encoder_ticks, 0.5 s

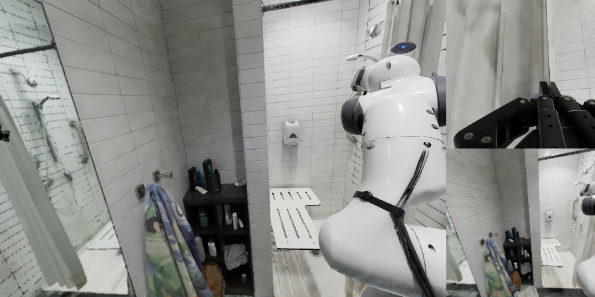R joints -41 35 -17 -59 21 143 -14, 570 -692 659, 54 -57 -62, 73 68 1, 1. Camera -165 320 757, 95 -19 -26, -23 -97 -11
1583,2441,1858,1382,2290,3677,1886,1

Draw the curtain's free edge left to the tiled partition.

1606,2412,1852,1335,2276,3698,1896,0
